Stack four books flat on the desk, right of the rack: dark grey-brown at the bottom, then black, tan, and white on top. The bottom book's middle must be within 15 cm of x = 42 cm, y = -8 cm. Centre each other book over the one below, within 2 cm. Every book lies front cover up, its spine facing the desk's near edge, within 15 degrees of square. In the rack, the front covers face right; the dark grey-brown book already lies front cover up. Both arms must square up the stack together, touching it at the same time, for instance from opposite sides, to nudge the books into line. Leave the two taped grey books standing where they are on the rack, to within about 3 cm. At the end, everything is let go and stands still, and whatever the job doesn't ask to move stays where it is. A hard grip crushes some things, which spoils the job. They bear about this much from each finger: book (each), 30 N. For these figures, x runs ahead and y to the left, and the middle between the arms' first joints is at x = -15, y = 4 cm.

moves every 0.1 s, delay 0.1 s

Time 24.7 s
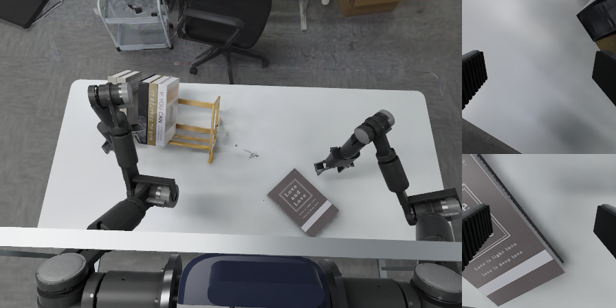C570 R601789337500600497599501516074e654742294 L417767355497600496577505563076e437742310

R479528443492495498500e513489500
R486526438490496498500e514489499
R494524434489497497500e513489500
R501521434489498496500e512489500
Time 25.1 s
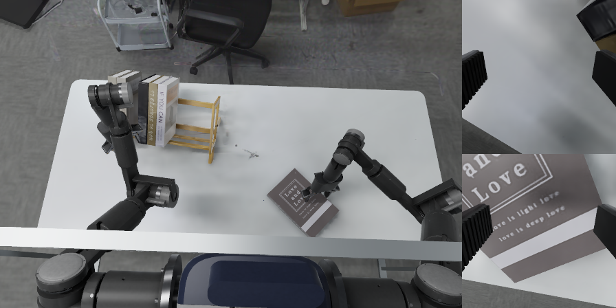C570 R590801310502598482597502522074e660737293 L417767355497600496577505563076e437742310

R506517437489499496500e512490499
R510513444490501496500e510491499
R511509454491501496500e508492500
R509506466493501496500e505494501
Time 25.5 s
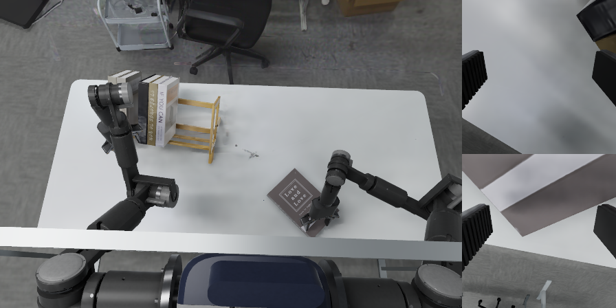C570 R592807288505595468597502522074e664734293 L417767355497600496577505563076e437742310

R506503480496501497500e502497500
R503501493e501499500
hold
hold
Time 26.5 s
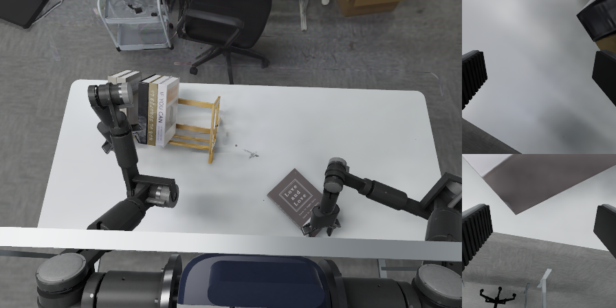C570 R594810281508593464598500521074e665733293 L417767355497600496577505563076e437742310

R498514499e501495503
R501510501
R499504506
R497501512
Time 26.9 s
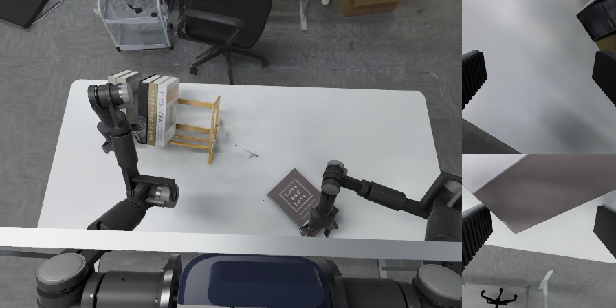C570 R593815280508593463598500520074e665733293 L417767355497600496577505563076e437742310

R497500509
R500500509502499501500e501490508
R502501512503497501500e502487509
R504500516503496500500
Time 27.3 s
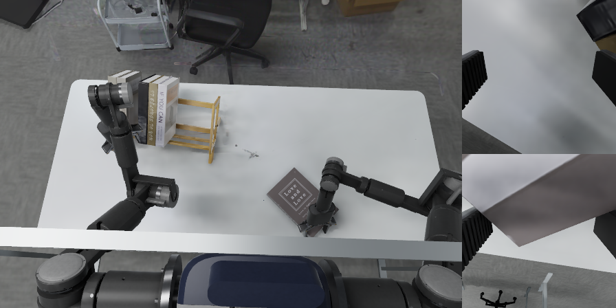C570 R592816285507593465598501522074e664731295 L417767355497600496577505563076e437742310

R502500516503497501500
R502500515504497501500
R503501515504496500500
R503501515503496501500e501488508
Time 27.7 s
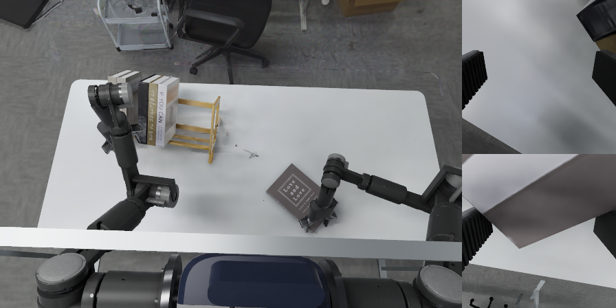C570 R594816291508595470596500527074e665728297 L417767355497600496577505563076e437742310

R502500511502498501500e502488507
R502499513503498500500
R501500514503496501500
R500500515503496501500
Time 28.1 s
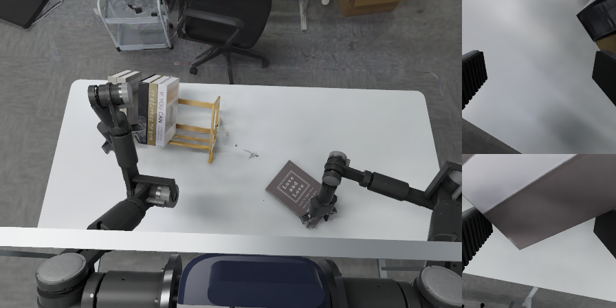C570 R594816296508596474595501532074e665724299 L417767355497600496577505563076e437742310

R501501515503497501500
R500501515503497501500e501489506
R501500515503497501500e501487507
R502500517504496501500
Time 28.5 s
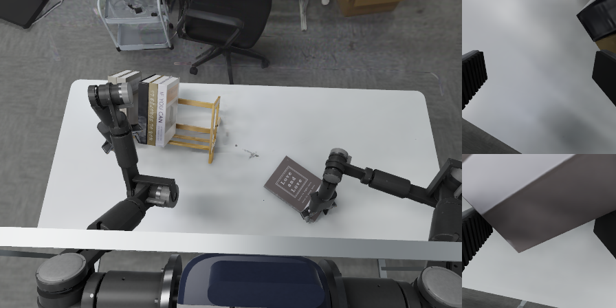C570 R595817302508597479593501537074e666722301 L417767355497600496577505563076e437742310

R501500512503497501500
R500500511503497501500
R499500514503497501500
R499500515503497501500
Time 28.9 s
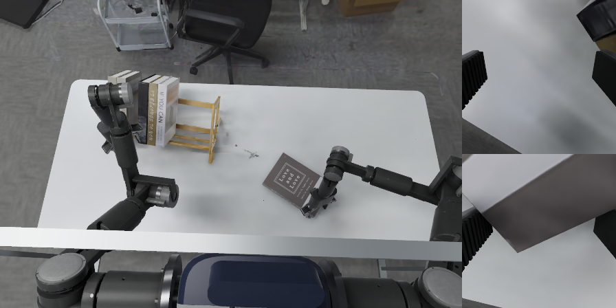C570 R595816307507598483591501542074e666719302 L417767355497600496577505563076e437742310

R499501515503497502500e501490505
R499501515503497502500e501489505
R501500516503496501500
R500500516503496501500
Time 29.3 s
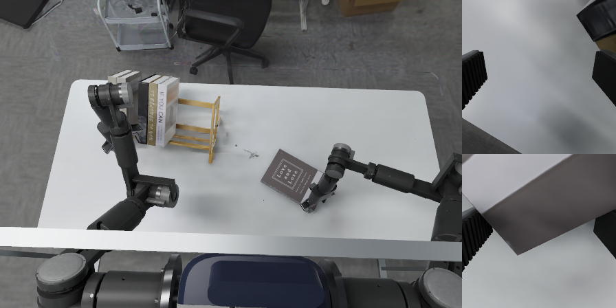C570 R594817313505599488589501546074e667716303 L417767355497600496577505563076e437742310

R499500512502498501500
R498500511502498501500
R498500513502497500500
R497500515501496500500e495493507
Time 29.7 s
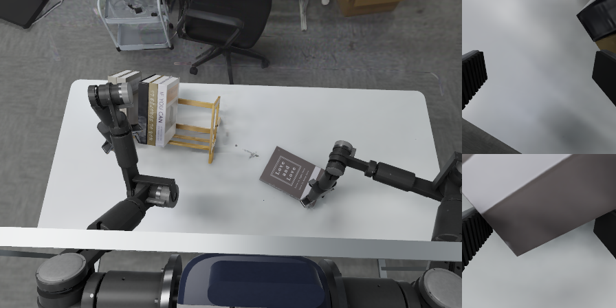C570 R594817319505600492586500551074e666715304 L417767355497600496577505563076e437742310

R496500515501496501500e495492507
R497499515501497501500
R498500515501497500500
R497500515501496500500
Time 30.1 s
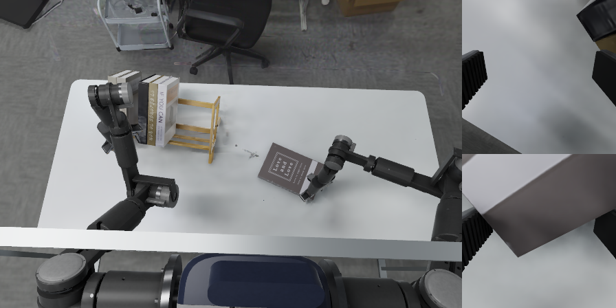C570 R594817325504600493583500555074e665713306 L417767355497600496577505563076e437742310

R496500513501497501500
R496500513501497501500
R496500514500497500500
R495500515500497500500
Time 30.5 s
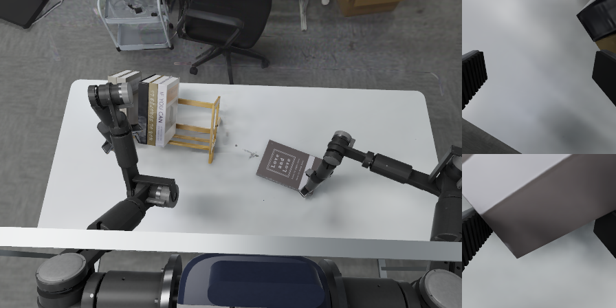C570 R593817330504600495580500560075e663713307 L417767355497600496577505563076e437742310

R494500515500496500500
R495499514500496500500
R495499514500497500500
R495500514500497500500
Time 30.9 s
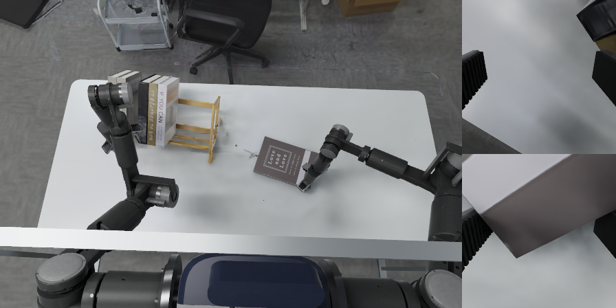C570 R591817336504600495577500564075e659713310 L417767355497600496577505563076e437742310

R495500513500497500500
R494500512500497500500
R493500513500497500500
R493500514500496500500
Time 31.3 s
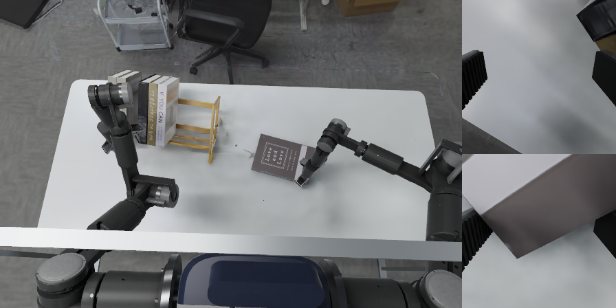C570 R589817342505600495573500568075e655713312 L417767355497600496577505563076e437742310

R493500514500496500500
R493500513500497500500
R493499513501497500500
R493499513501497500500
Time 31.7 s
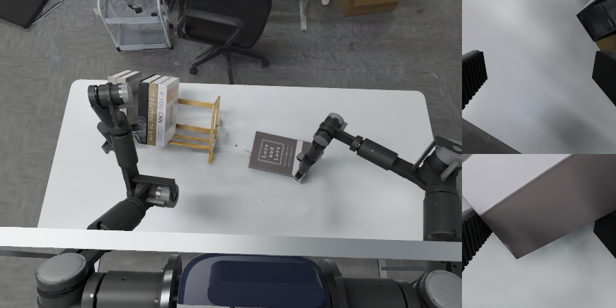C570 R587817347505600495570500572075e651713314 L417767355497600496577505563076e437742310

R494500512500497500500
R493500512500497500500
R492500513500496500500
R491499513500496500500
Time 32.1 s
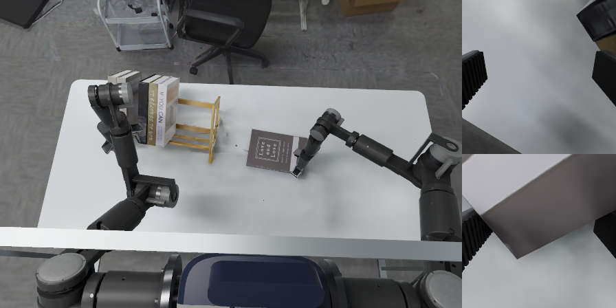C570 R584817353505600496565500576075e647712316 L417767355497600496577505563076e437742310

R491499512500497500500
R491500512500497500500
R492500512500497500500
R492499512500497500500
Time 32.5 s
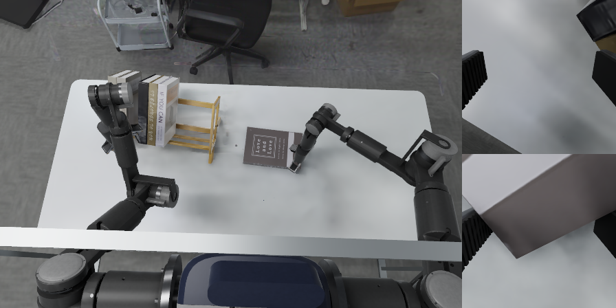C570 R582817357506600496562500579075e642712318 L417767355497600496577505563076e437742310

R493500511500497500500
R495500507
R503480498
R511460492
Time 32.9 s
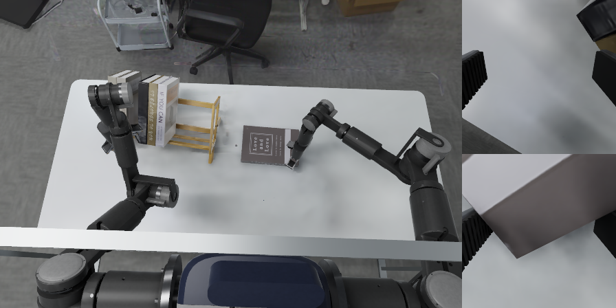C570 R580816360506600496559500581075e639711319 L417767355497600496577505563076e437742310

R510471497
R505491502
hold
hold
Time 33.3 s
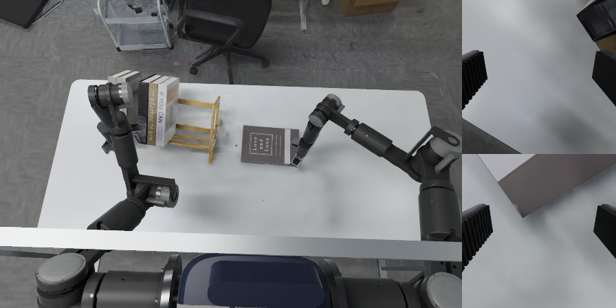C570 R582807359505600496559500581075e644706319 L417767355497600496577505563076e437742310

hold
R510488512501507503476
R521476524502514505476
R528472530502518506483
R528471529502518506500
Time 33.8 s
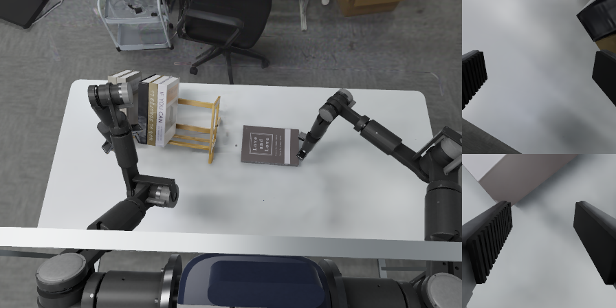C570 R588800366499600497571502570046e651704317 L417767355497600496577505563076e437742310

R528471529503517506500
R527471530503517506500
R528471529502518506500
R527471529502518506500
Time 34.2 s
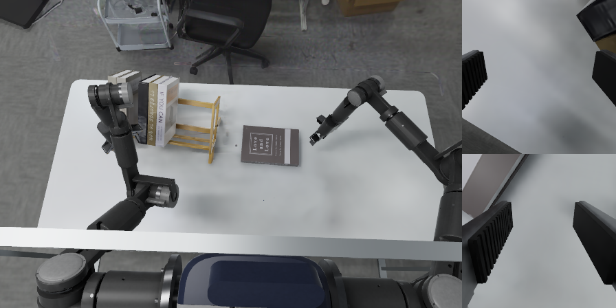C570 R598789376491600502585507553048e659699314 L417767355497600496577505563076e437742310

R527471529503517505500
R527471529503517505500
R527471529503518506500
R527471529502518506500
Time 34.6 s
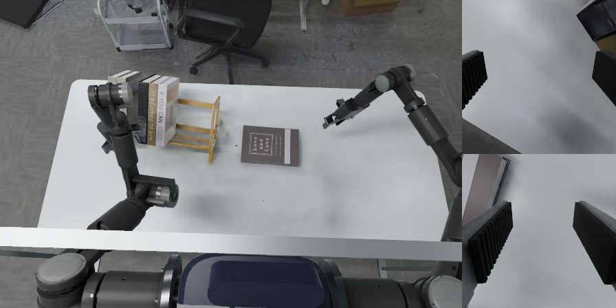C570 R609778387484598509595512530048e665695312 L417767355497600496577505563076e437742310

R527471529502517506500
R526470529503517506500
R516483517502510504500
R506494505
